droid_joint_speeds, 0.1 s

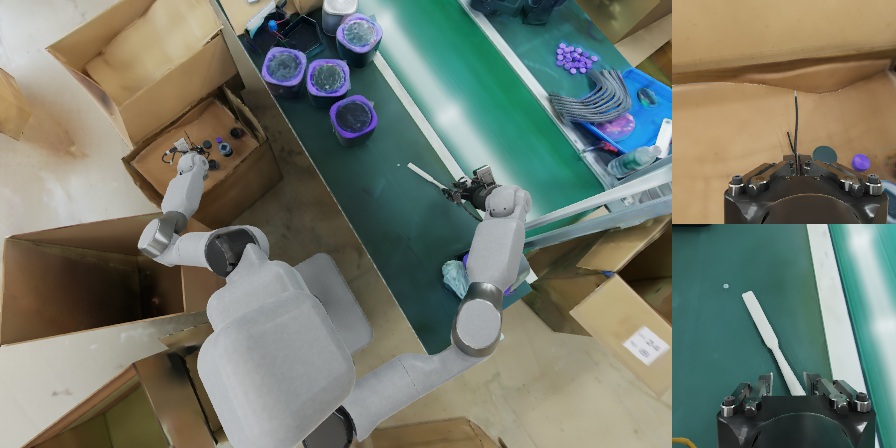R joints -149 -89 96 39 61 -22 -57, 644 138 37, 2 50 -87, 100 -4 0, 35. L joints 104 -61 -76 -64 -80 14 -25, -75 862 -236, 0 68 -73, 100 2 1, 2. Camera 134 -4 1133, 11 19 -97, 87 -50 0

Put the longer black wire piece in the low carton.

[0.00, 0.00, 0.00, 0.00, 0.00, 0.00, 0.00, 0.59, -0.62, 0.24, 0.23, 1.04, 0.13, -0.24, 0.26, 1.00]
